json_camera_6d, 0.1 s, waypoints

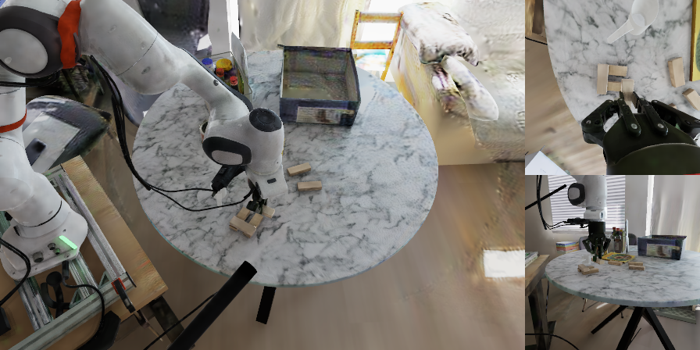R -5 89 1029, -4 60 80, 44 -71 55, 24. Camera 942, 0 -60 -80
{"arm": {"position": [-0.005, 0.089, 1.029], "rotation": [-0.899, -0.370, 0.234, 0.436, -0.710, 0.553], "gripper": 0.024}}

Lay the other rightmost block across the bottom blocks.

{"arm": {"position": [-0.029, 0.095, 1.039], "rotation": [-0.857, -0.415, 0.304, 0.515, -0.685, 0.516], "gripper": 0.012}}
